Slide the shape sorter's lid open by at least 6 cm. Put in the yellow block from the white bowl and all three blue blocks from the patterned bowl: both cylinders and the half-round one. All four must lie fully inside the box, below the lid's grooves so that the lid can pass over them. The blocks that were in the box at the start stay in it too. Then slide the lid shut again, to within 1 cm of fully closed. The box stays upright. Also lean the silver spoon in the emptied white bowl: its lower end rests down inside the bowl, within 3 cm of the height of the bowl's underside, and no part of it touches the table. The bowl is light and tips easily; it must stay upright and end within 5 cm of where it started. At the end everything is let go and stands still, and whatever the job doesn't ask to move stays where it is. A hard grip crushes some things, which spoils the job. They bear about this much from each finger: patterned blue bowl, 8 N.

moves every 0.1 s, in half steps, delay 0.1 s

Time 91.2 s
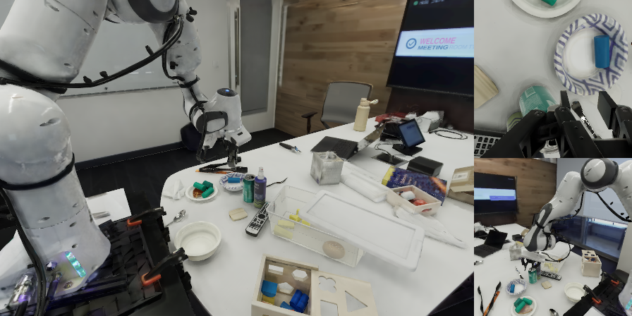C526 R495617475504596529512471595036e443474396

R507566596502484498500
R508574588500484498500
R513568567500488498500
R517570554500490498500
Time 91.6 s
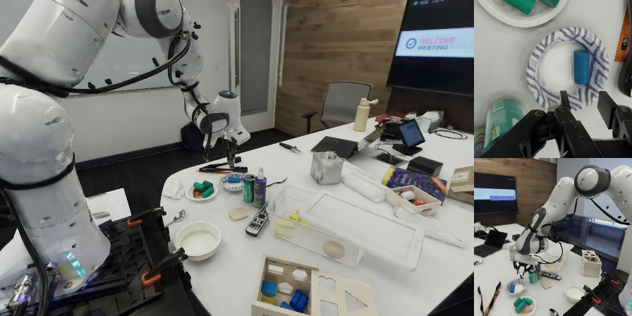C526 R492621487501596530504470595036e444480402

R519568542502492498500
R518566536502492498500
R517562532502492498500
R515556530502492498500
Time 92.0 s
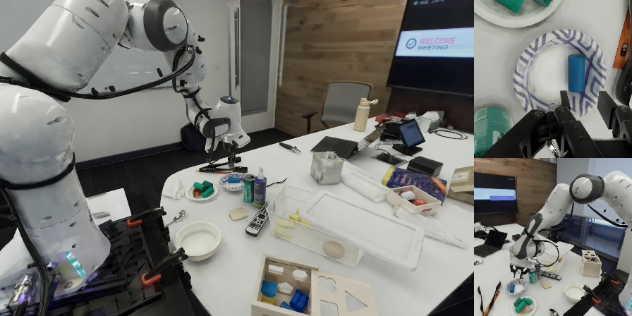C526 R493627492500596529501471596036e445487405

R512550526502492500500
R512548522502492500500
R511546518502492500500
R511548516502490500500
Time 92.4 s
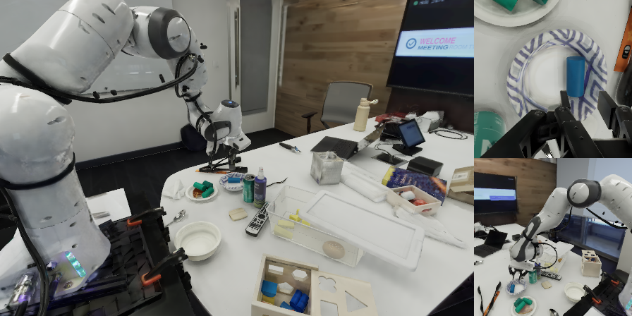C526 R493630494500596529500471596036e446491407

R510546515502490500500
R510540515504492499500
R512534512504494499500
R512530510504494499500
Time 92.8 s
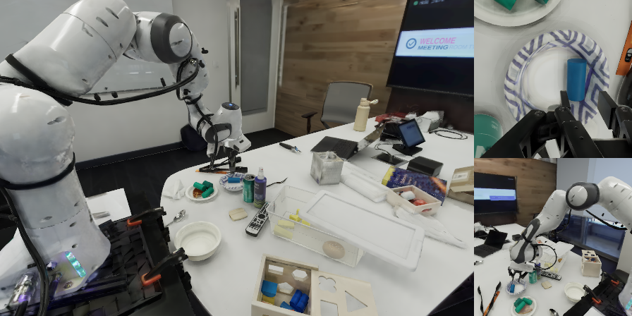C526 R492633495499596529498471596036e446493408

R514528510504494499500
R513526508
R513526506
R511520504
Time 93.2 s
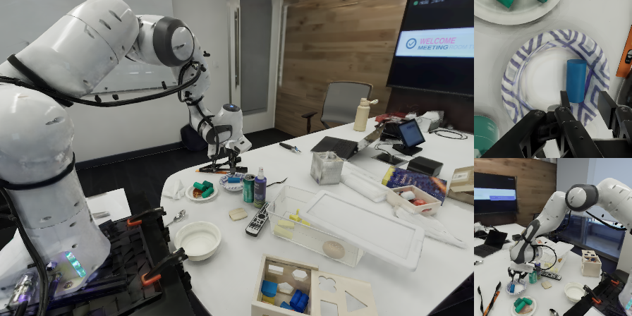C526 R493635495498595530497470595036e448495408

R507510505
R501502506
R499496504
R496494501
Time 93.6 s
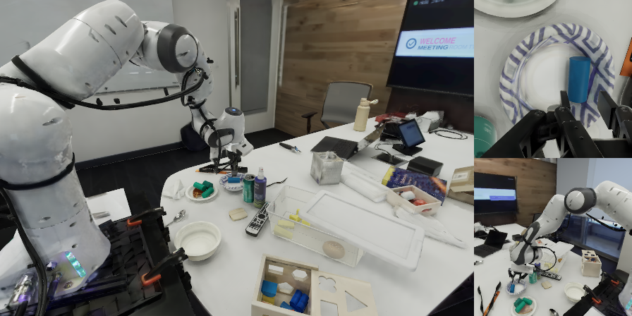C526 R494637496498595531496469595036e449497408

R498496498
R499496496
R499496494
R499496494
R499496494
R497496494
R497496494
R497496494
R499496494
R499498494
R499498494
R497498494
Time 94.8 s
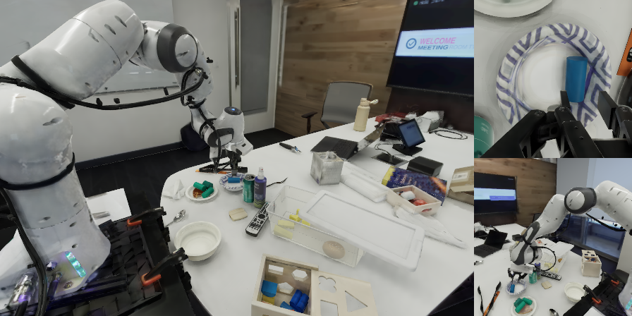C526 R494637497499595531495469595036e449497408

R497500496
hold
hold
hold
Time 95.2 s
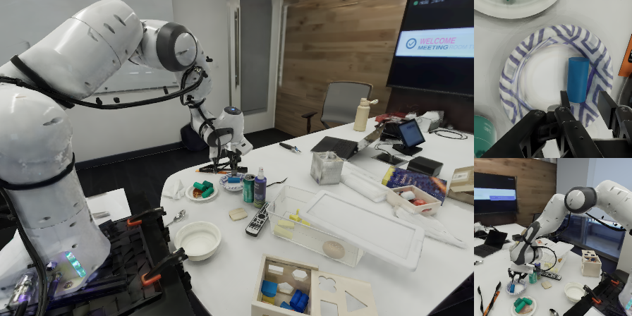C526 R494637496499595530495470595036e449497408

hold
R502514510
R501526518500502502500
R500544524
R501560530
R505556530500502502500
R507558531
R509552531
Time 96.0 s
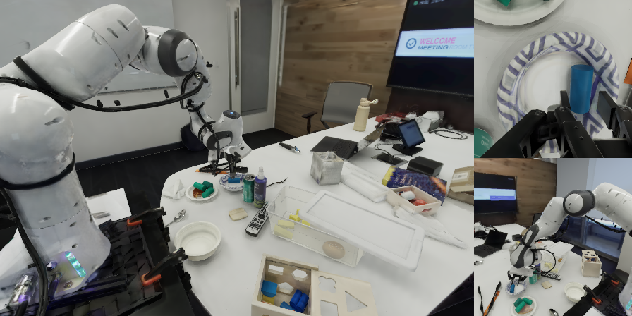C526 R492641497498595530496470595036e449500410

R509546529
R508542527
R508540523
R507536521
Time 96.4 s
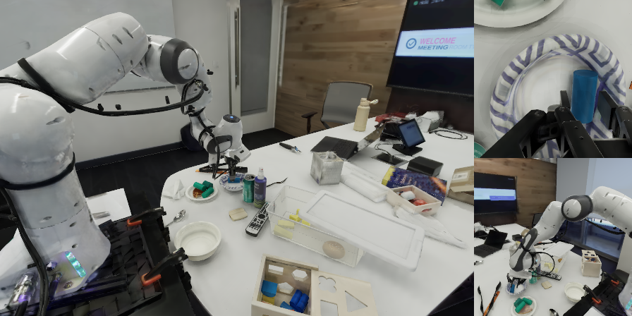C526 R492646498498596530496470595036e449505411

R507536521
R507536521
R507536521
R509530521
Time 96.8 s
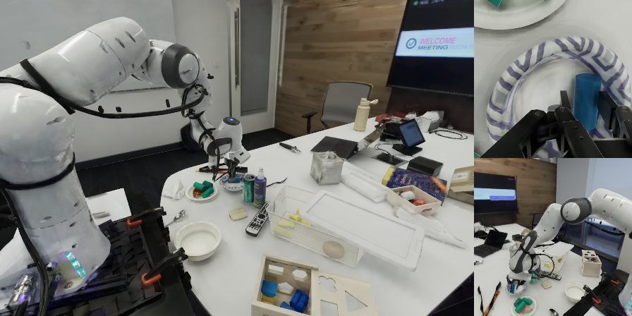C526 R492649499498596529496470595036e449507412

R509524519
R509522517
R510520515
R510518515
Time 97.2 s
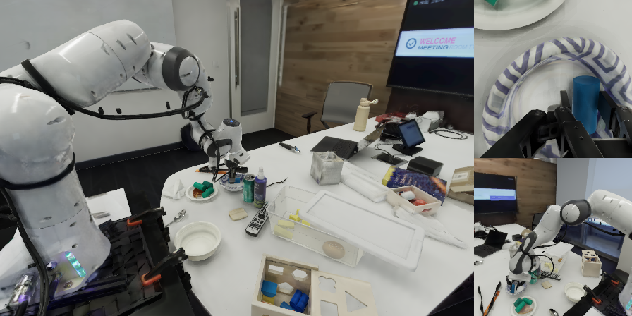C526 R492650500498595530496470595036e449509412

R508518515
R508516513
R506512509
R503506506
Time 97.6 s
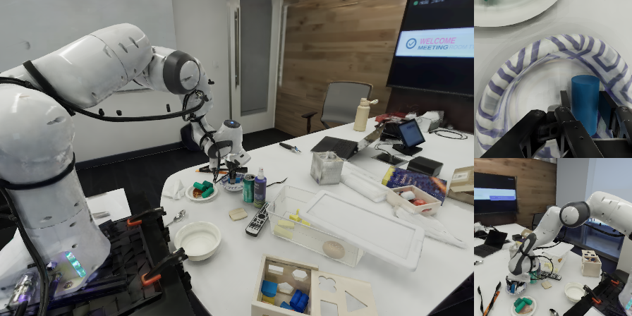C526 R492652501498595530496470595036e449511412

R501500504
hold
R498496498
R497496496
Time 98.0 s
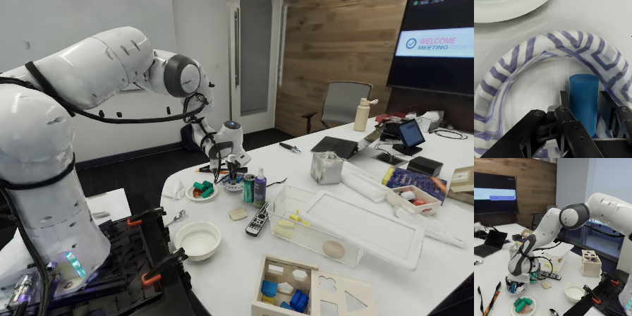C526 R493652502498595531496469595036e449513413

R497498496
R497498496
R499498496
R499496496
R499496496
R500496498
R500496498
R500496498
R500496498
R498496498
R498498498
hold
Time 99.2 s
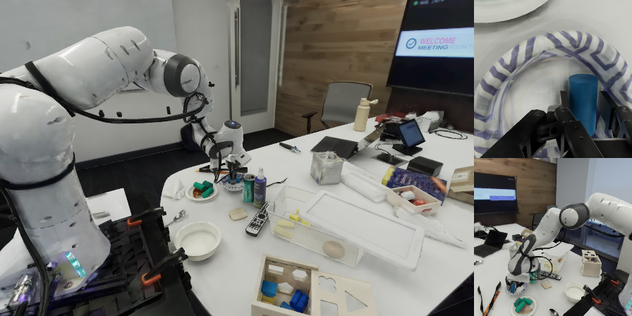C526 R493652502498595530496469595036e449513413

R497500496
R497500496
R497500496500502500465
R497500496500502500465
R499500496500500500468
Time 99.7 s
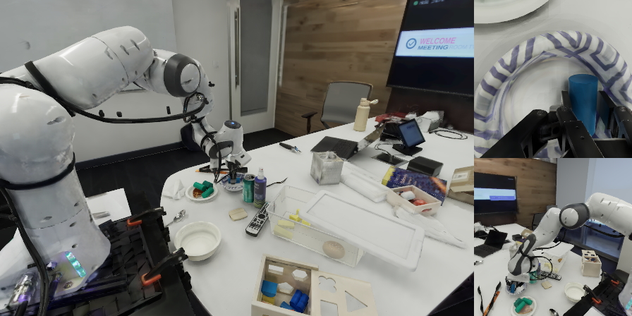C526 R493652502498595530497470595031e449513413

R500500498500500500473
R500500498500500500473
R500500500500500500473
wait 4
R499486494
R498474488
R498468488
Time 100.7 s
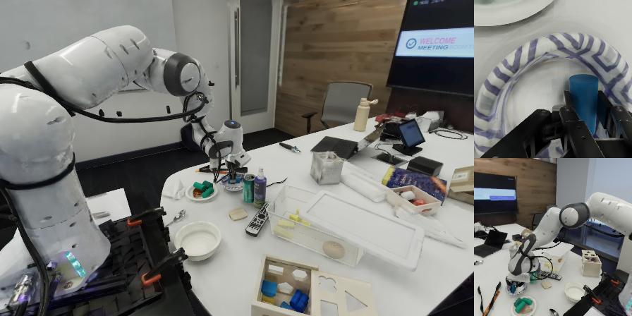C526 R492652501498595530497470595028e449512412

R500466490
R502452488500506500490
R501438484500510500490
R505408469500516498490
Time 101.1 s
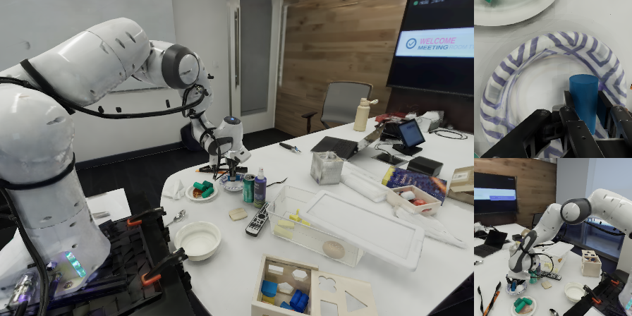C526 R493647500498595530498470595028e448506411

R507382456498522498490
R508374438498524498490
R504376426498524498490
R499396419498520500490
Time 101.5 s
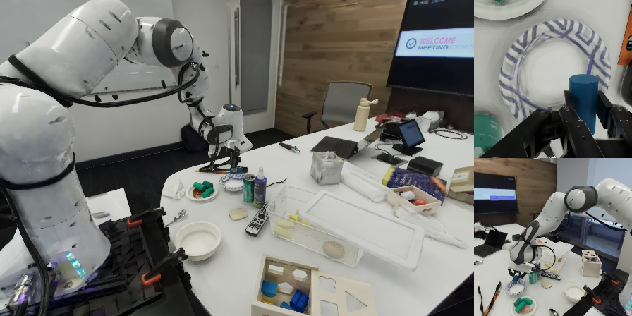C526 R496632495502596529507471595028e446493408

R498414415498518500490
R500430415498518500490
R503440416500518498490
R507446418502518498490
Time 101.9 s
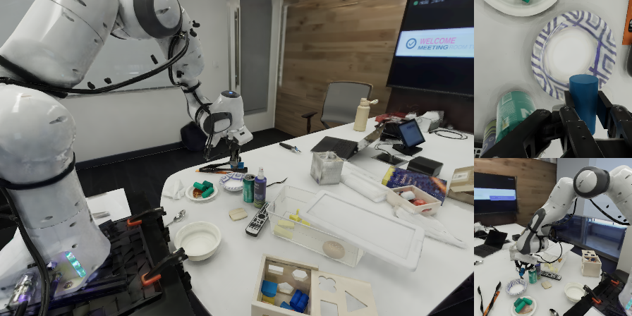C526 R497620482504596527515473595028e442479402

R507450418502518498490
R511456417502516498490
R513458417502516498490
R515462417502516498490
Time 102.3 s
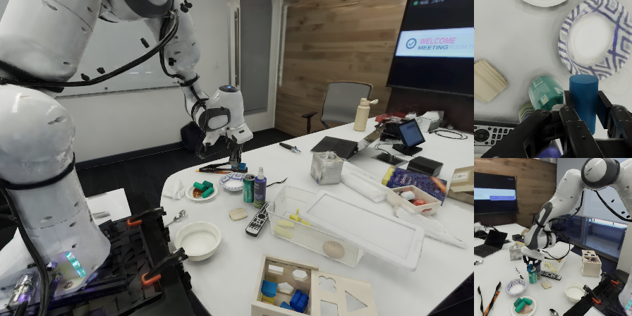C526 R499614468507597525524474594028e440471395

R517466416502516498490
R517470418501516496490
R519472420503516495490
R519476420503514495490
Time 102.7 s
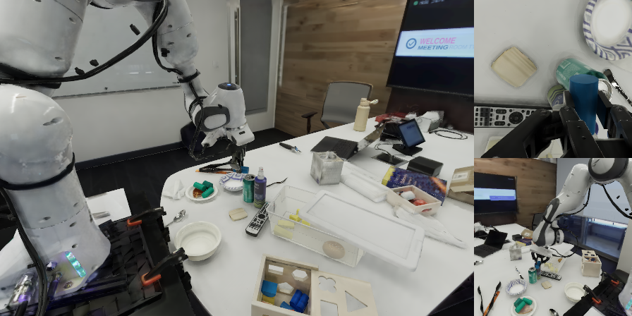C526 R502610454510597523532475591028e439465389

R521480420503514495490
R522482422503512495490
R522484423503512495490
R522486425503510495490
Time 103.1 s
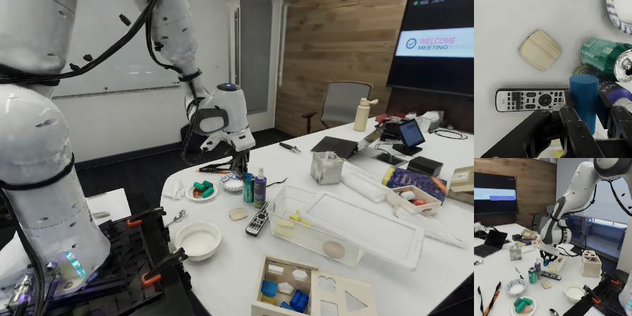C526 R504609439512597521541476588028e440461383

R524486425503510495490
R524488425503510493490
R527490427501510494490
R527490427501510494490
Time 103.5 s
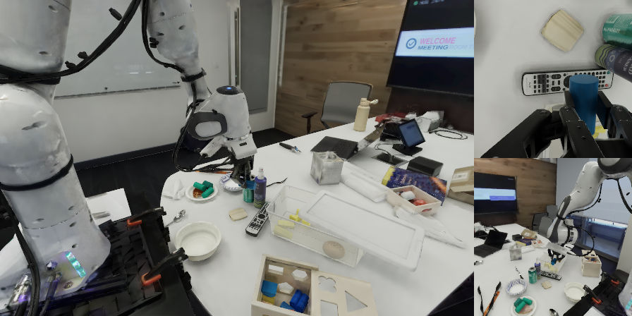C526 R507610424514597519548476585028e441459377

R529492428501510494490
R529492428503512493490
R531492426503512493490
R533492426503512493490
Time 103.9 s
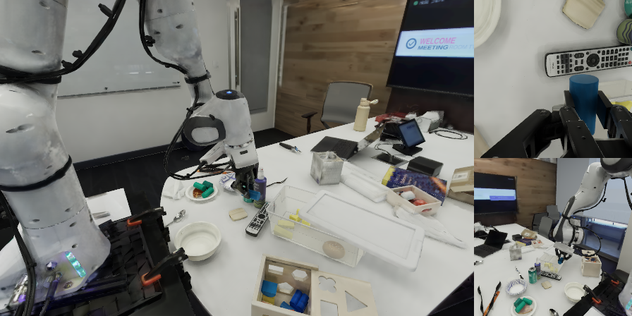C526 R509610410516597517554477581028e443457372

R535492426501510494490
R535490426501510494490
R535490426501510494490
R535492426501512494490
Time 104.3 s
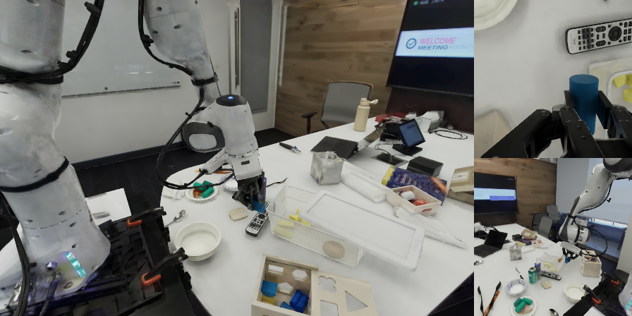C526 R512611396518597515560477576028e446457366

R535492426501512494490
R537492425501512494490
R537492425501512492490
R539492425501510492490
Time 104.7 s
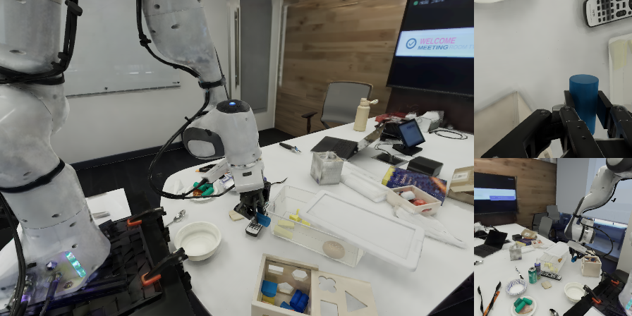C526 R514612382520597512567478571028e448457359

R539494425499510494490
R540496423499512494490
R540496423499512494490
R542498422499512494490
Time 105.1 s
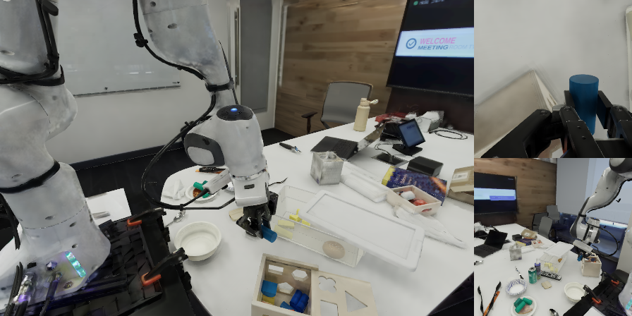C526 R517612368521597510572478566028e450457353

R542500420499512492490
R544500420499512492490
R543502426499510494490
R538504447499506494490
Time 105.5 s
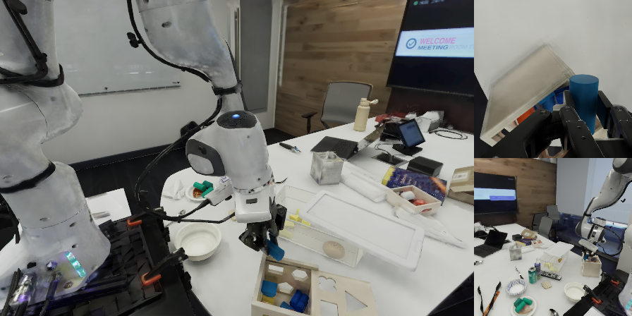C526 R519612354523597507577477560028e451457347

R540506459499506494490
R541506467499504494490
R544506469499504494490
R546506472501502494490
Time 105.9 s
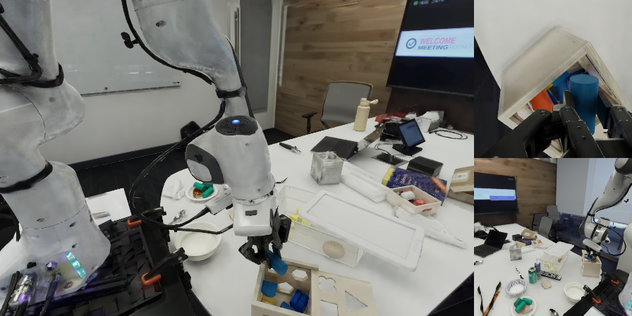C526 R520612346523597505580478556028e451457343

R547506476501502494490
R545506480
R546506484
R545506489499500494490
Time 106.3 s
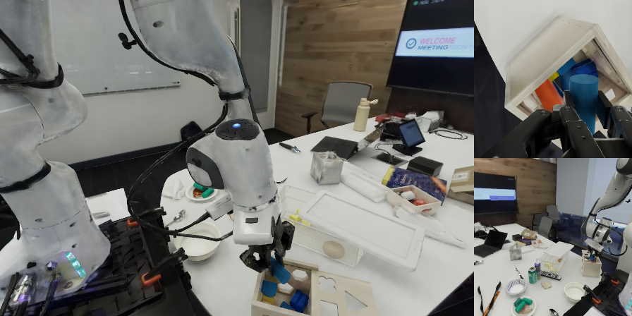C526 R520612341524597505581477554028e451457341

R545506489
R544506487
R545504489
R543504491
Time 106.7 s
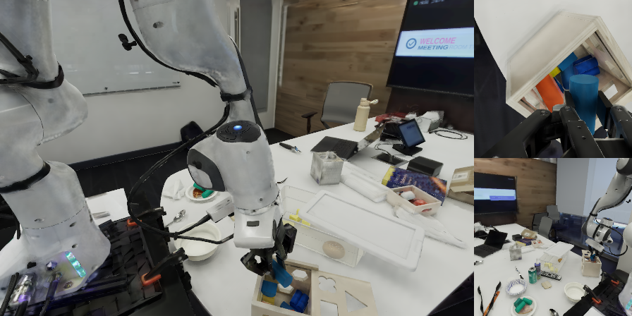C526 R521612339524597504582477553028e452457340

R542504495
R540506498
R540506498
R540506498
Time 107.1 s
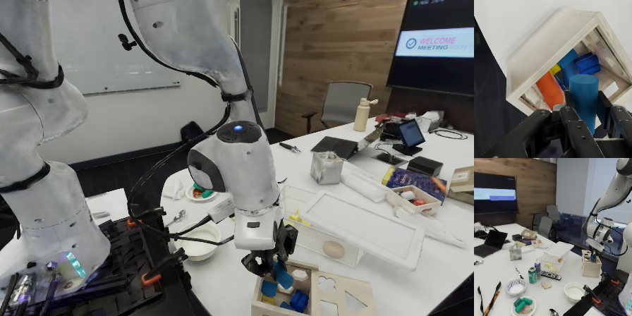C526 R522612339524597504582477553028e452458340

R534506499
R524506498
R512504500
R505500503
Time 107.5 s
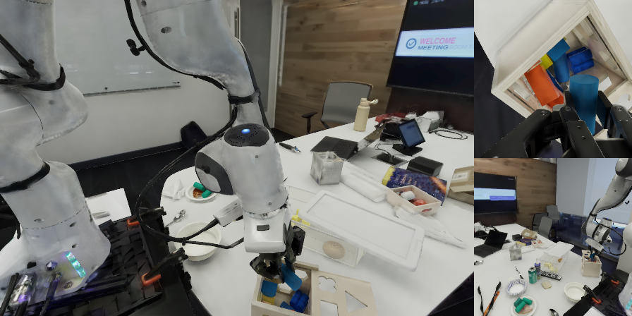C526 R526613338526596504581476554028e454459339

R499498504
R497494505
R496494503
R496496501
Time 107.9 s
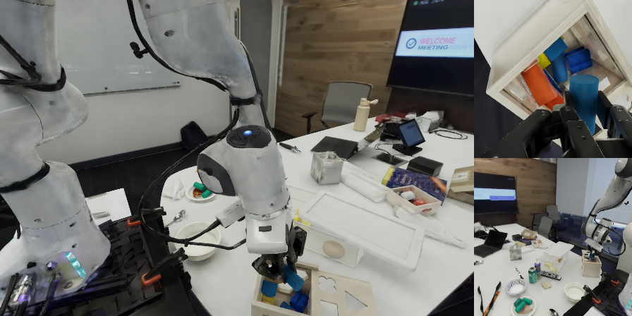C526 R527614338526596504580476554028e455460339

R496496499
R496496499
R496496499
R496496501
R496496501
R496496501
R496496501
R496496501
R494496501
R496498501
R496500503
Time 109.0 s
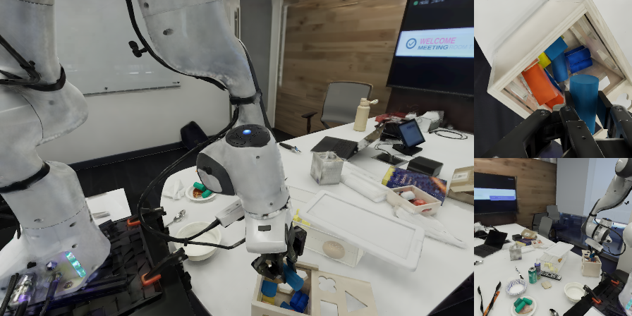C526 R526613338527596504581475554028e454460339

hold
hold
hold
hold
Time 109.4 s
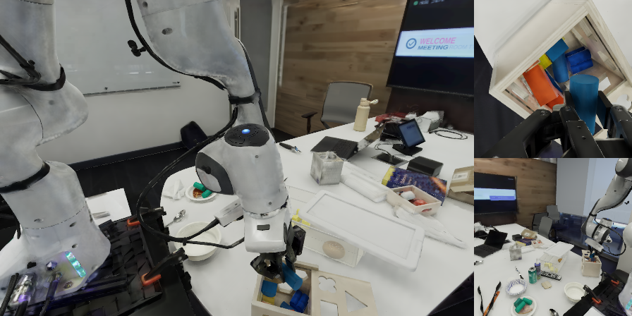C526 R526613338526596504580476554028e455460339

hold
R508516501
R516530499
R524556500
R535578500
R540592500
R540596500
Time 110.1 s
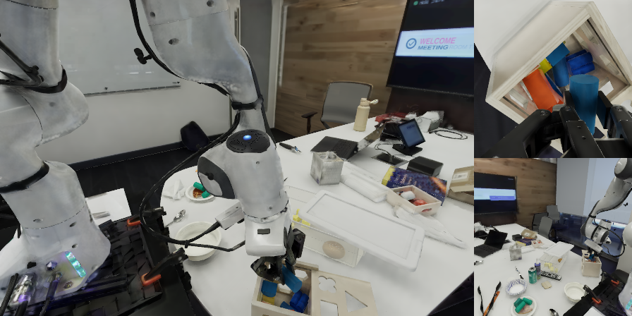C526 R527617339526596504581476553028e458463337

R538586498
R536576496
R532564497
R530554497
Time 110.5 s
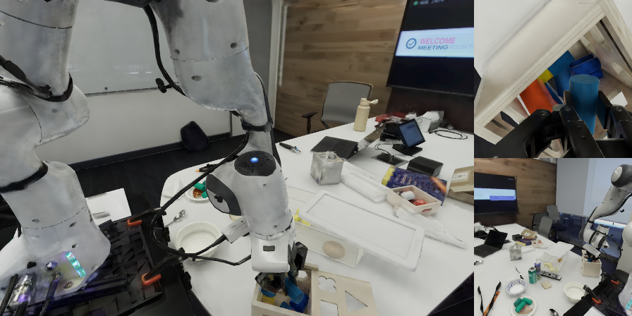C526 R529627340525597504582476553028e466471334

R526546500
R522536498
R520534499
R518534499
